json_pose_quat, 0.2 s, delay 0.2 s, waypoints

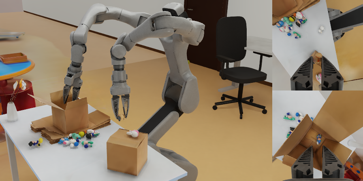R 417 -241 177, 18 -16 -97, 70 -67 24, 42. L 278 131 200, 8 21 -97, -96 27 -2, 39. Base. Camera 1039 1452 897, -51 -79 -34, -84 54 0
{"right": {"position": [0.417, -0.241, 0.177], "rotation": [0.108, 0.913, 0.390, 0.051], "gripper": 0.042}, "left": {"position": [0.278, 0.131, 0.200], "rotation": [0.096, -0.602, 0.791, 0.058], "gripper": 0.039}, "base": [0.000, 0.000, 0.000]}

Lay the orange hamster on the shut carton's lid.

{"right": {"position": [0.407, -0.196, 0.262], "rotation": [0.081, 0.836, 0.541, 0.038]}, "left": {"position": [0.276, 0.152, 0.233], "rotation": [0.073, -0.757, 0.645, 0.066], "gripper": 0.032}}
